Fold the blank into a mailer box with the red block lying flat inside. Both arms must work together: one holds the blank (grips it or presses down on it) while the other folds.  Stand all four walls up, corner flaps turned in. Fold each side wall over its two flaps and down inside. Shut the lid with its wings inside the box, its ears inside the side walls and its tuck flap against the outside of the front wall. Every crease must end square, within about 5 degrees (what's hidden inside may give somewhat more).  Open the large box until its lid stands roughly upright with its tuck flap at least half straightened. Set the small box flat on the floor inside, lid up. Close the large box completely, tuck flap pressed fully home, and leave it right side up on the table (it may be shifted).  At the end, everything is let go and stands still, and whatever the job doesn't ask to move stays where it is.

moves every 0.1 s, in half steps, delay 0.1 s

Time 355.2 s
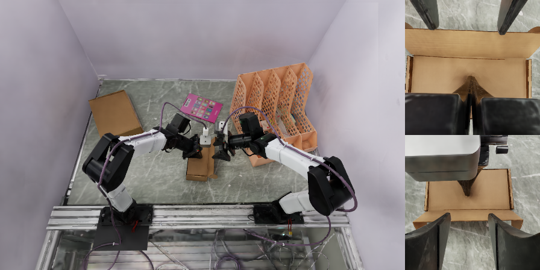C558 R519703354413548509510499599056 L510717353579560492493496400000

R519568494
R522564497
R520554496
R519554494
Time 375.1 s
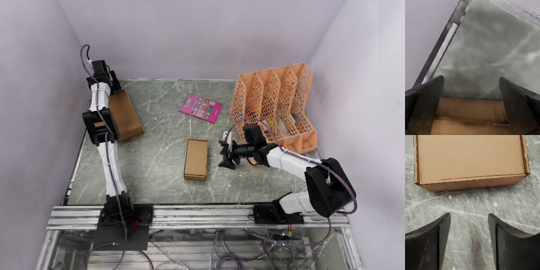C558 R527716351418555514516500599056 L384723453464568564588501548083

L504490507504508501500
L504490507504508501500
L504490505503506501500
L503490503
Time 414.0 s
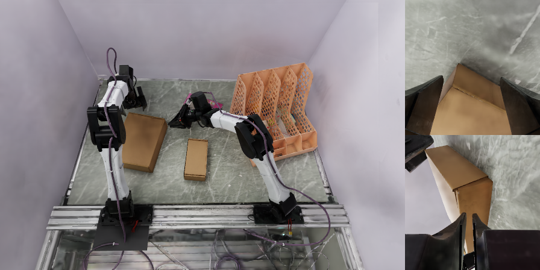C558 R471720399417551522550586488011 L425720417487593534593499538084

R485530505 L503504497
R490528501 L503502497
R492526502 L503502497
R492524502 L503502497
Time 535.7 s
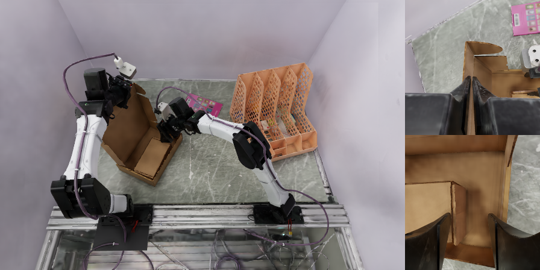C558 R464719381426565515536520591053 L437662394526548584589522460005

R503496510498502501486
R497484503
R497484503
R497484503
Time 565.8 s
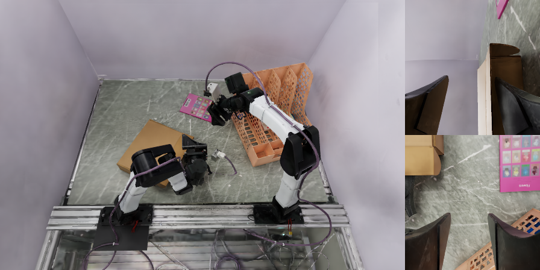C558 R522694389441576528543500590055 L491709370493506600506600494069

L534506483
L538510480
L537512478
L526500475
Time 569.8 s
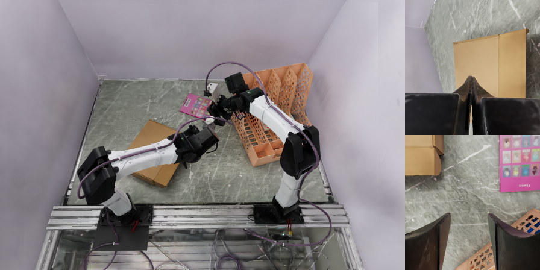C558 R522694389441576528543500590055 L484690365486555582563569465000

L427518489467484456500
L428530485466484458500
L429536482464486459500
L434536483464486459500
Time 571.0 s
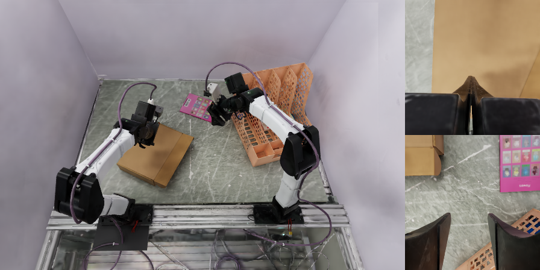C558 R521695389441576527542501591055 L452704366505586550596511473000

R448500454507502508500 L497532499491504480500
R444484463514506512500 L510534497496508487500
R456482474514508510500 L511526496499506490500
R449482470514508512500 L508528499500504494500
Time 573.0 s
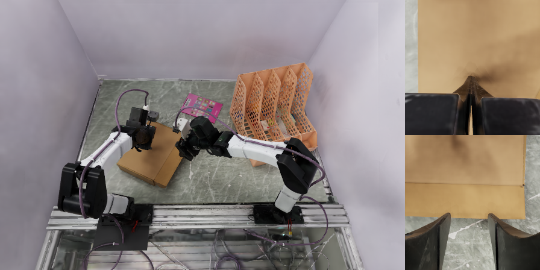C558 R487706358428563530540501592055 L451715366513587548596501473000

R484508501506508505500 L498522494
R483510499506508505500 L498522494
R483510499506506505500 L498524494
R489512504503506503500 L498524494
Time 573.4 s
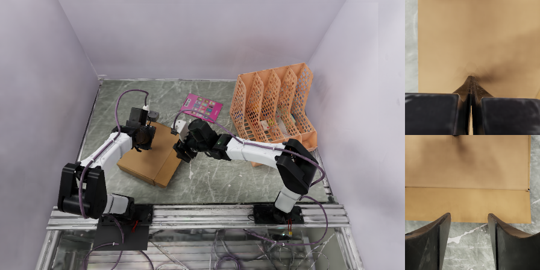C558 R485706356427561531540501592055 L451715366513587548596501473000

R494512506503508501500 L498524494
R497510509502508499500 L498524494
R499510509502506499500 L498524492
R498510507502506499500 L498524492
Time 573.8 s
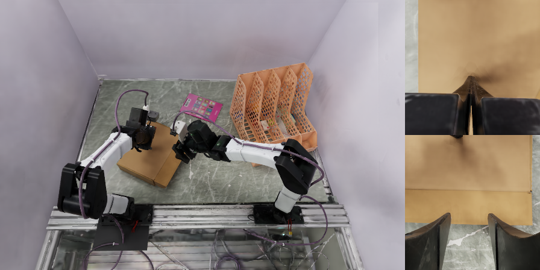C558 R484706356427560532541501591055 L451715366513587548596501473000

R498510507502506499500 L498524492
R498508507 L498524492495502497500
R499506504 L498524492
L498524492
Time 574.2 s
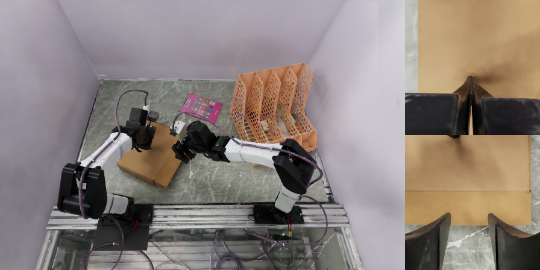C558 R483707356427560533542500591055 L451715366513587548596501473000

L498522492495502497500
L498524492495502497500
L498524492495500497500
L498524492495500497500
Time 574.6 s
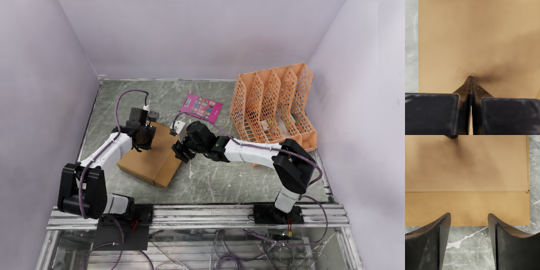C558 R483707357428560535543500590055 L451715366513586549596501472000

R488522495 L498524492495500497500
R477540493 L498522492495500497500
R479540492 L498524492495500497500
R490538495 L498524492495500497500
R500524500 L498524492495500497500
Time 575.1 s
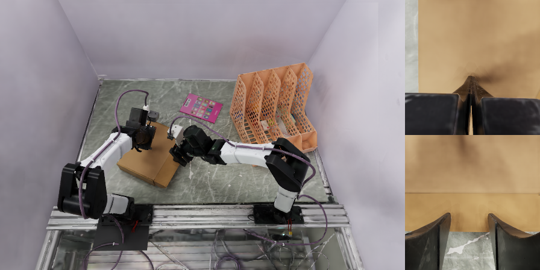C558 R481713355428561533542500591055 L451715366513586549596501472000

R502516506504502505500 L498524492495500497500
R500520506 L498524492495500497500
R496522508 L498524492495500497500
R494520508 L498524492495500497500
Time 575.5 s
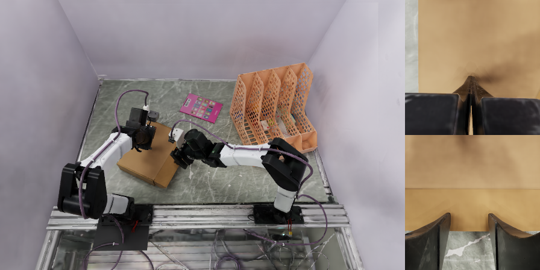C558 R482717354428561534542500591055 L451715366513586549596501472000

R492518509 L498522492495500497500
R492514509 L498522492495500497500
R492508507 L497522490495500497500
R492508507 L497522490495500497500
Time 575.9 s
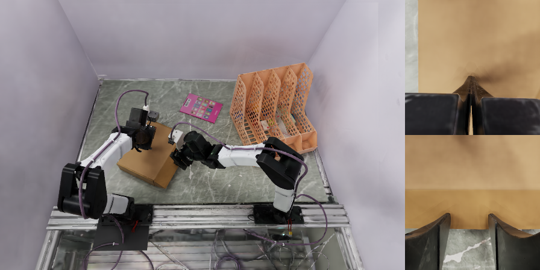C558 R481721355428560534543500590055 L451715366513586549596501472000

R492508507 L497522490495500497500
R490508507 L498522492495500497500
R488508508 L497522490493500498500
R490502507 L497522490493500498500
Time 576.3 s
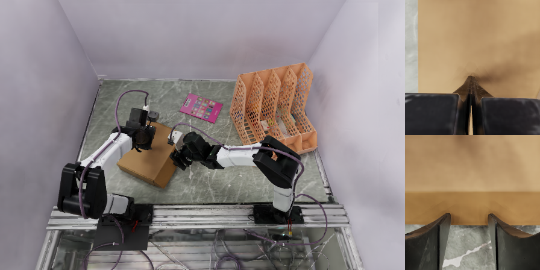C558 R480723356428560534543500590055 L451715366513586549596501472000

R490494507 L497522490493500498500
R489488506 L498522492495500497500
R490486507 L498522492495500497500
R491486505 L497522490495500497500
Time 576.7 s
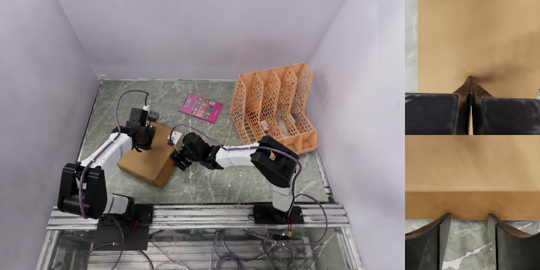C558 R480725356429561534543500590055 L451715366513586549596501472000

R492488507 L497520490493500498500
R492488507 L497516490495500497500
R491488505 L497516490495500497500
R493490504 L497516490493500498500
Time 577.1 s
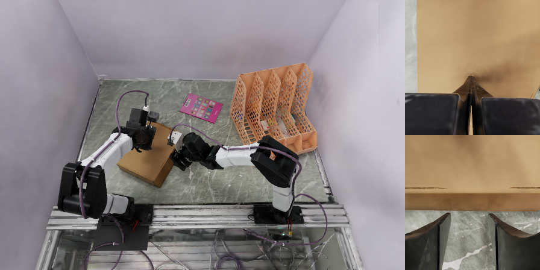C558 R480724356428560534543500590055 L451716366513586549596501472000

R497494503 L497516490493500498500
L497516490493500498500
L497516490495500497500
L497516490495500497500
R493506504502500506500 L497516490495500497500
R487512506506500513500 L497516490493500498500
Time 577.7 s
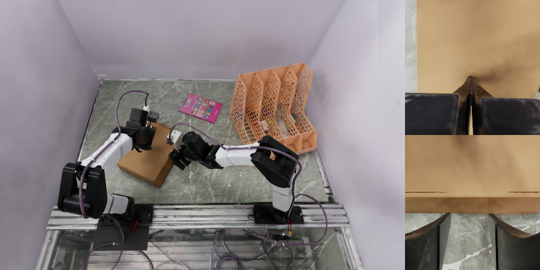C558 R479723356427559535543500590055 L451716366513586549596501472000

R482516508508500518500 L497518490493500498500
R485520507509500520500 L497516490495500497500
R490522501506500513500 L497516490495500497500
R492516501502498508500 L497516490493500498500
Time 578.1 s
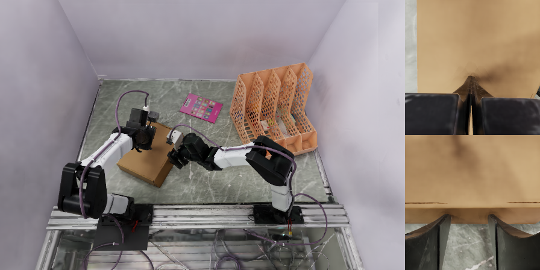C558 R476724358423552538544499590055 L451716367513586549596501472000

R490514501 L498518488492500496500
R491514499 L500518485492500496500
R490514501 L500516485492502496500
R486512502 L501516485492502496500
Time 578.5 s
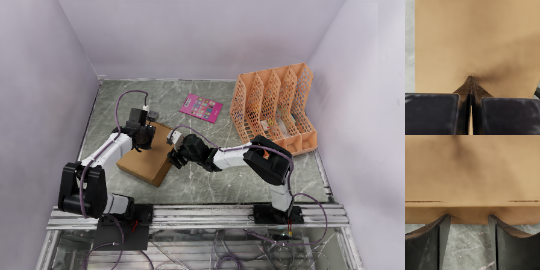C558 R475724359422550538544499590055 L450716367513586550596501473000

R486512502 L501516485491502499500
R488512502 L503518482491502497500
R493514498 L505518482491502497500
R495514497 L507516481491502497500
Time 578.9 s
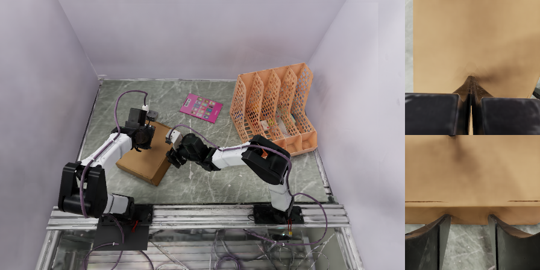C558 R473724360422549539544499590055 L450716368513585551596502473000

R495514497 L506516479491502497500
R497514497 L506516479491502497500
R497514497 L506516479491502497500
R497514497 L506516479491502497500
R497514497 L506516479491502497500
R497514497 L506516479491502497500
R497514497 L506518479489502497500
R497514497 L506516479489502497500
R496514495 L503502489491502497500
R497514497 L501488497491502497500
R497514497 L496468501487502493500
R496514495 L493450504489502491500
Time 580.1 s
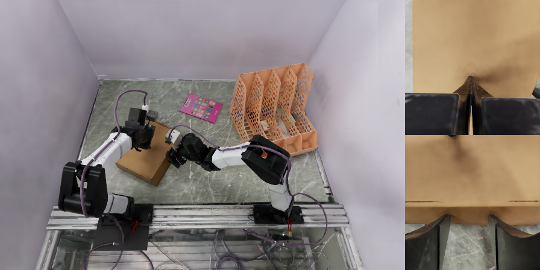C558 R473724360422549539544499590055 L449716368513586549596501473000

R498510494 L471444520488502483500
R499502496 L450442535491504478500
R497496497 L450456533493504477500
R497494497 L449472531490508476500
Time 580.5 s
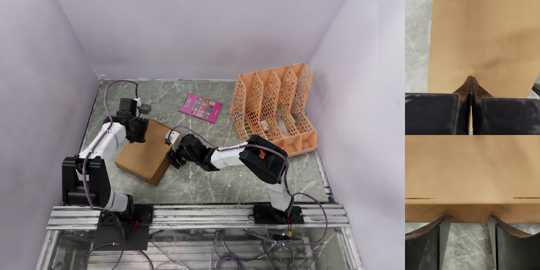C558 R473726360423551538544499590055 L445711371517588545597494475000

R497494497 L455480531492512475500
R497494497 L450478541494512475500
R497494497 L445492545495510472500
R497494499 L451500538494512468500
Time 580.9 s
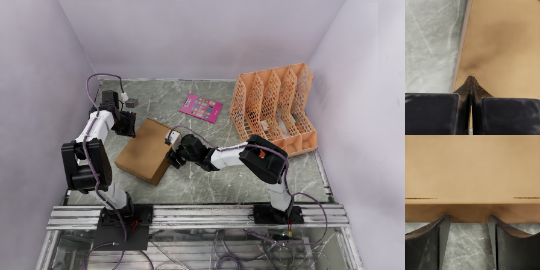C558 R473726360422550538544499590055 L432712378526589538596481478000

R497494499 L469498529497512471500
R497496499 L486508517500510481500
R500496500 L502508508505510488500
R500496500 L509506508508508491500
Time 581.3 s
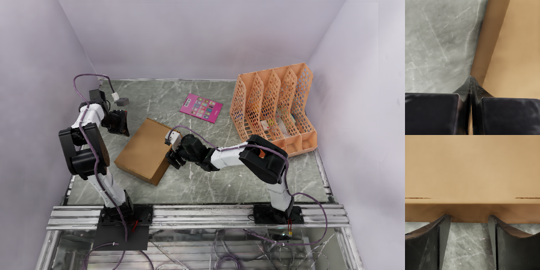C558 R473726360422550537543500590055 L425717382535587534593470479000

R500496500 L509512508508506493500
R500496500 L509518503506504494500
R500496500 L509516501505504494500
R500496500 L508510506505504496500
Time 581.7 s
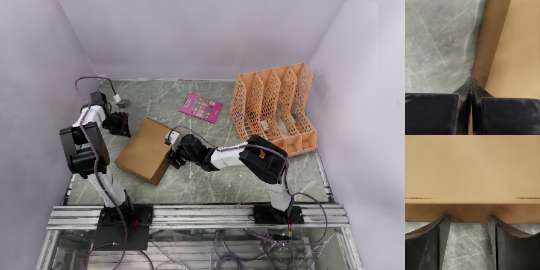C558 R473726360422550537543500590055 L426721382537586534592469477000

R500496500 L506504506505504496500
R501496502 L511500503505502496500
L516500499505504496500
L518498498505502494500
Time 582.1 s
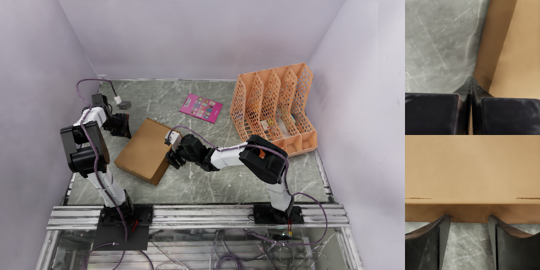C558 R472726359422550537543500590055 L426723382537586534592469476000

L519492500505502494500
L518484503505502496500
L518482503505502496500
L518482503505502496500
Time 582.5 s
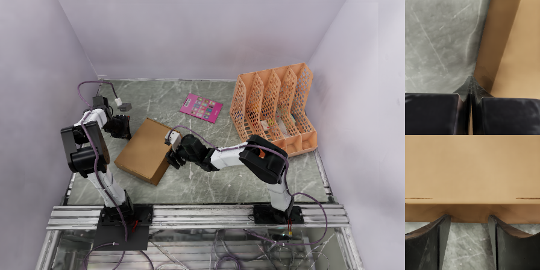C558 R472726359422550537543500590055 L426725381538586534592469476000

L516480503505502496500
L514480504505502496500
L514478504505502496500
L513478502505502496500
L511480503505500496500
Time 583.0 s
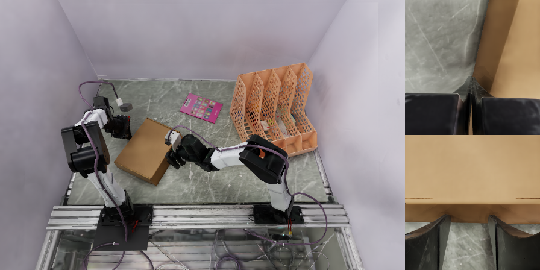C558 R472726359422550537543500590055 L427725381538586534592469476000

L509480503505500496500
L507482502
L504490501
hold
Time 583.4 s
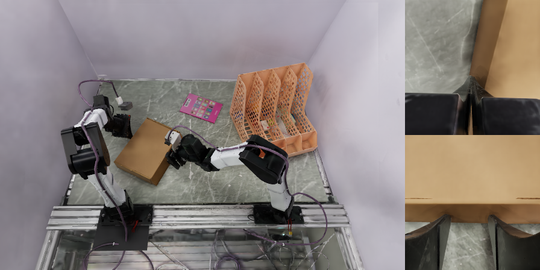C558 R472726359422550537543500590055 L428723382539585536592469475000

hold
L499504498
L499504496
L499504496
L499504498
L499504498
L499502498
L499502496
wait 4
R498502501 L501502497
R496502501 L503502497
R494500502 L506502498
R493498504 L505502496
R490498507 L507500496
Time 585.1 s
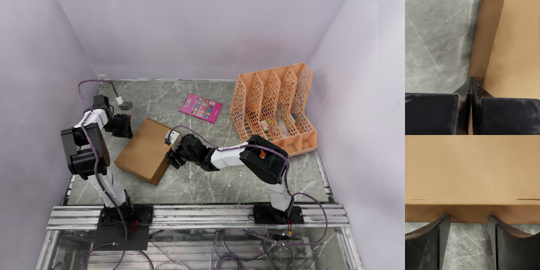C558 R472725359422550537543500590055 L429723381539585536591468475000

R488498508 L510500497
R487500506 L510498497
R489504506 L510496499
R489506506 L512496498
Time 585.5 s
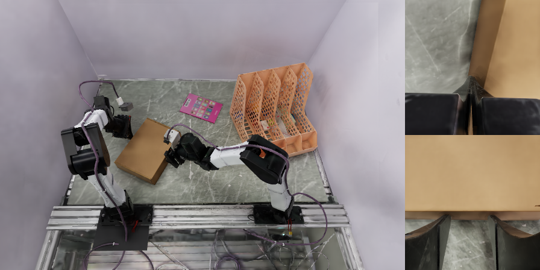C558 R471724360421549537543500590055 L429723381539585535591468475000

R487504506 L512496498
R487504506 L512496498
R487504506 L512496498
R487504506 L512496498
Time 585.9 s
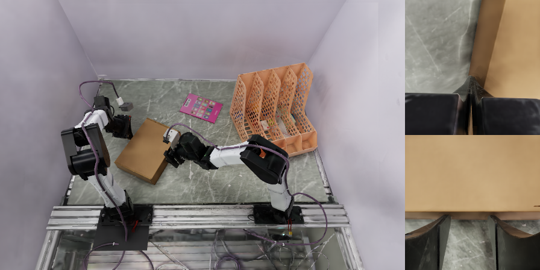C558 R471724360422550537543500590055 L429723381539585536592469475000

R487504506 L512496498
R487504506 L511496496
R487502504 L511496496
R490502501 L513496494498500494500
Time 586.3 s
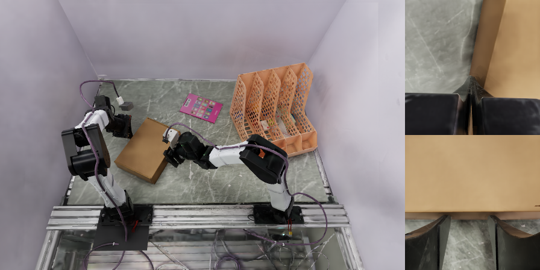C558 R471725361423551538544499590055 L428723382537585538592471475000

R492498501 L515498493496502493500
R491498499 L514500491496502493500
R491498499 L514500491496502493500
R493498498 L514500491496502493500
R493498498 L514500491496502493500
R489498499 L518504490496502493500
R488496502 L520506490496502493500
R488496502 L522508489496502493500
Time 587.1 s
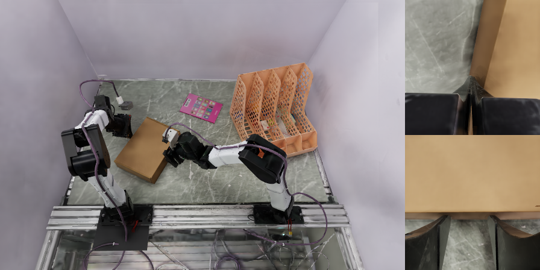C558 R471725361423551538544499590055 L428723382536585538593472475000

R486498502 L525508486496502493500
R486498502 L527508485493502492500
R485496500 L527508485493504492500
R487496500 L526508483491504490500
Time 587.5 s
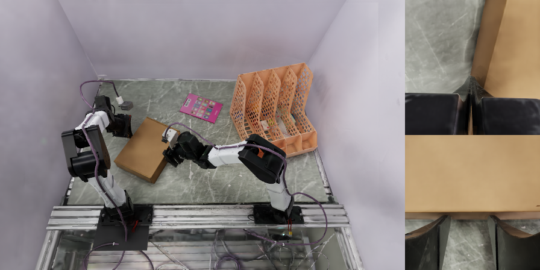C558 R470725361423552538544499590055 L428723383534585540593474475000

R487494500502498506500 L528508483490504488500
R487494500502498506500 L528508483490504488500
R487494500502498506500 L528508483490504488500
R487494500502498506500 L528508483490504488500
R487494500502498506500 L528508483490504488500
R487494500502498506500 L528508483490504488500
R487494500502498506500 L528508483490504488500
R487494500502498506500 L528508483490504488500
R487494500502498506500 L528508483490504488500
R493496498502498506500 L519504486490504488540
R498496494502498506500 L510500491490504488540
R504496492502498506500 L506496492491504486540
R507492487502496508500 L520498485487508479514
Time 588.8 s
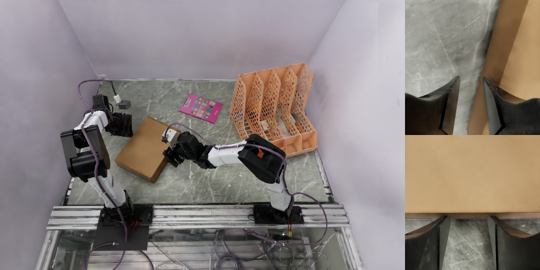C558 R471726362424553538545499589055 L424722385529586543595479477037

R517490482503496510500 L515498487485508480510
R528486476503496510500 L509496489485508478505
R547468468498496501500 L500480494488508481500
R562448464496496493500 L484462501491506486500
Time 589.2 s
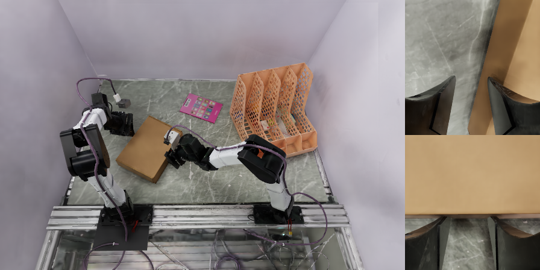C558 R473728360424552538544499590055 L426721383535585539593473476049

R574418462493498485500 L476428510498504492500
R587412456488498475500 L467406515
R596428451482498462500 L464396511
R598446452477498453500 L464392505
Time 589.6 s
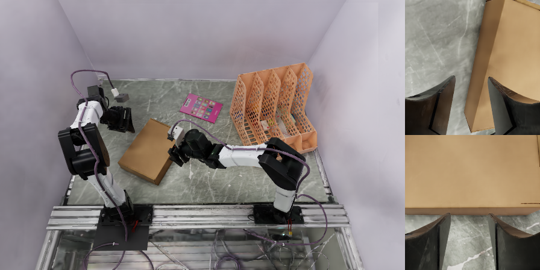C558 R478711357423551538544499590055 L427710384541584535591466476049

R590460459476498451500 L466404500
R588474460477498453500 L470420497
R579502465481500460500 L471454495
R570522469485500467500 L470478497
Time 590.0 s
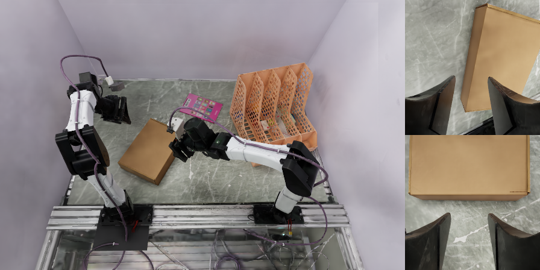C558 R482699354428561534543499590055 L426696385541584536591466475049

R560530477488500475500 L469494501502502506500
R549524482491500480500 L467496508504502507500
R540514487495500485500 L464496513507502508500
R535510491496500489500 L467496517507500508500
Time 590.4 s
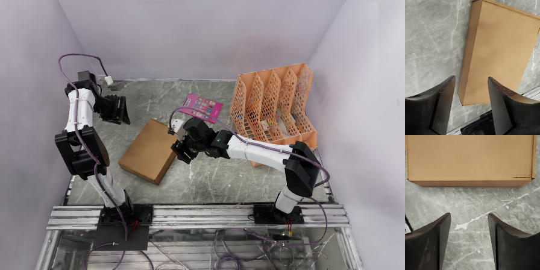C558 R486700351434569531543500590055 L427694383542584533590464476049

R532506494497500490500 L477502514504500505500
R524502497498500494500 L486508509
R515506495 L493508504
R509512495 L494504502
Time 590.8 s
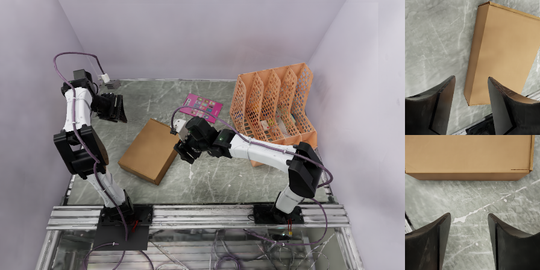C558 R490699351437571530543500590055 L423693384541584535591467474049

R505514494 L496498501
R503514495 L496498501
R501512497 L496498501
R499508498
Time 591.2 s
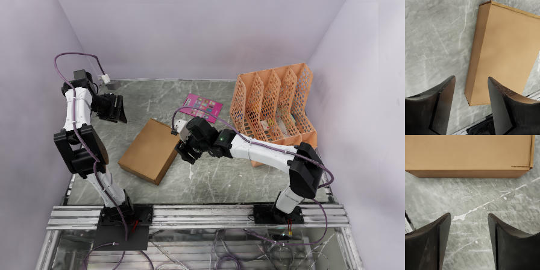C558 R491700351438572530543499590055 L423694385541585535591467474049

R497506499
R497504499
R497504499
hold
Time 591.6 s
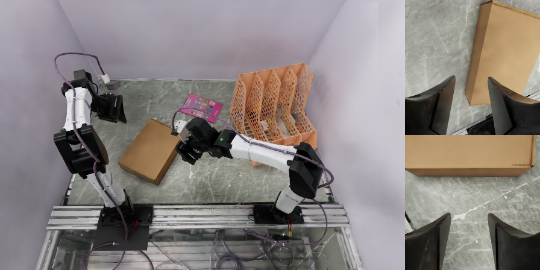C558 R491701350438573530543500590055 L423694385540585535591467475049

hold
hold
hold
hold
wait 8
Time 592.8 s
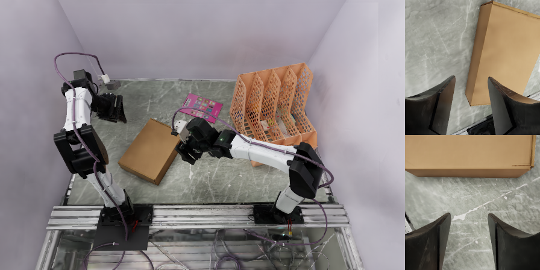C558 R491701351438572530543499590055 L423694385540585535591467475049

hold
hold
hold
hold
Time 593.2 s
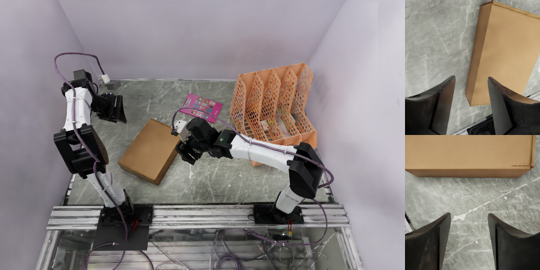C558 R491701351438572530543499590055 L423694385540585535591467475049

hold
